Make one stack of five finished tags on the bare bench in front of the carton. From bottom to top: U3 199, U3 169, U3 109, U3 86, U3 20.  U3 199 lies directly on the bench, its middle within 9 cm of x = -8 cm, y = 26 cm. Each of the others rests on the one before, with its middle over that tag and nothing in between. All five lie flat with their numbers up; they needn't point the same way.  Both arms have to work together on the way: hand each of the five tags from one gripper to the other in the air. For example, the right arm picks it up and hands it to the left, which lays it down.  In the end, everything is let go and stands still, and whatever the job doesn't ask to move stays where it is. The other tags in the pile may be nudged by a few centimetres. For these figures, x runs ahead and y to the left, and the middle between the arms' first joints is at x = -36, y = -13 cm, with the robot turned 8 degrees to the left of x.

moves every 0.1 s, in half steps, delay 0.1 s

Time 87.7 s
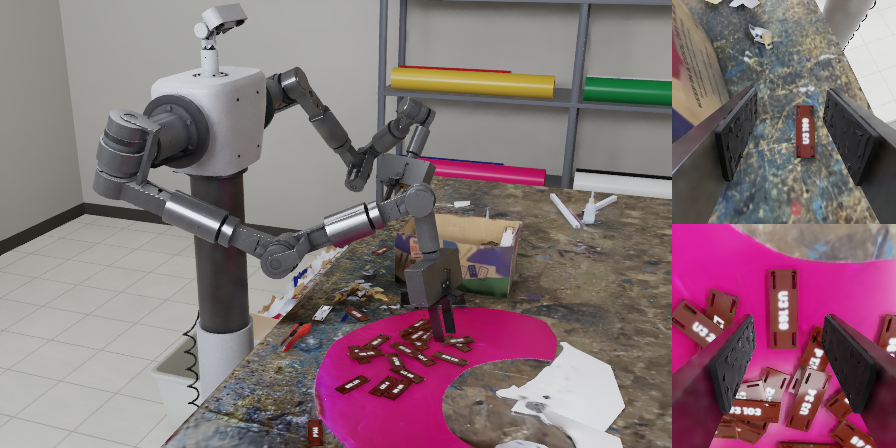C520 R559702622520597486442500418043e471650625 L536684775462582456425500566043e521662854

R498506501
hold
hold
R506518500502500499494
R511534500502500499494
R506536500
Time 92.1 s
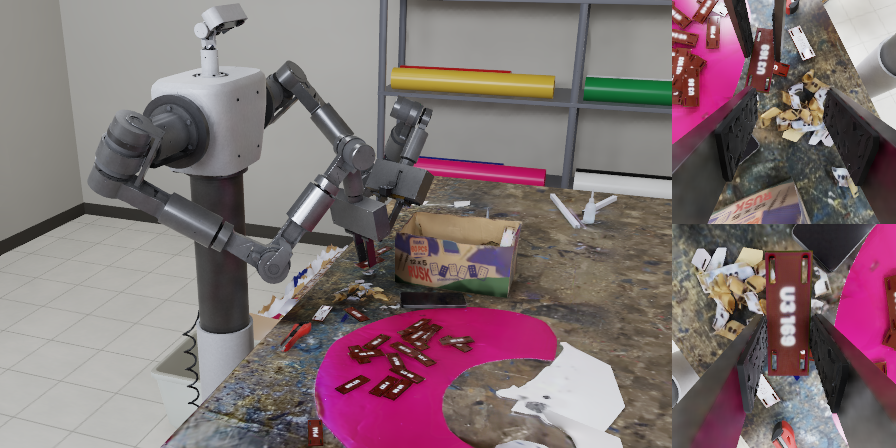C520 R517683688517597518568501427027e462662642 L524670703461582458427500568043e534653793

R488492519500488500490 L492518490
R498498505 L497504497
hold
hold
L495512493497500499500
L493526486
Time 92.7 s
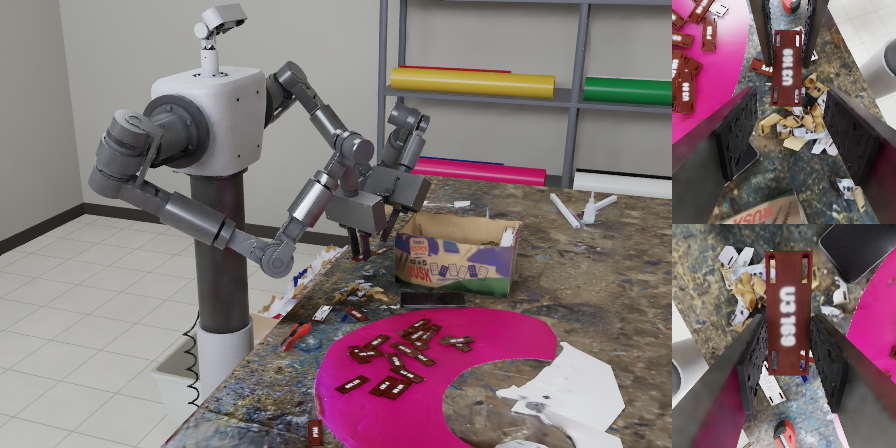C520 R514681691516597519574501433027e463661642 L523673701461582458427500568043e532656791

L488534483
L485534482
L486528486
L490522489
L494512494
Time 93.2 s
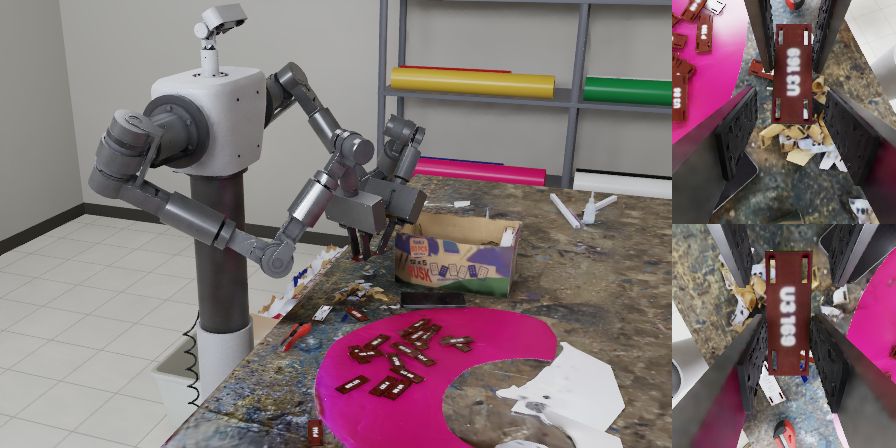C520 R514681691516597519574501433027e463661642 L520681697461582457427501568043e529660790

hold
hold
hold
L500500500500500500475
L500500500500500500475
